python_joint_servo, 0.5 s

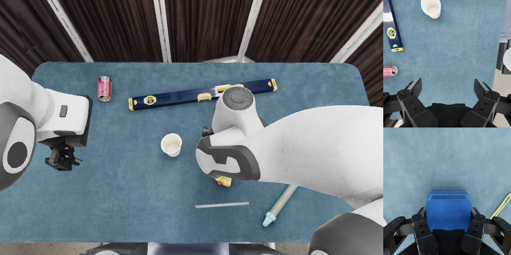R joints 5 13 12 -147 -6 159 -11, 422 -109 43, -1 0 -100, -19 -98 0, 59. L joints 1 -42 0 -154 -1 114 45, 333 254 308, 2 -1 -100, -100 -2 -2, 85. Camera 172 -12 846, 36 1 -93, 2 -100 0
right.servo_j([0.092, 0.223, 0.208, -2.567, -0.113, 2.775, -0.194])
right.gripper.move(0.059)
left.servo_j([0.015, -0.725, 0.001, -2.684, -0.011, 1.984, 0.790])
left.gripper.move(0.085)

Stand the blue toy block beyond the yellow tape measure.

right.servo_j([0.093, 0.241, 0.189, -2.590, -0.148, 2.826, -0.185])
right.gripper.move(0.045)
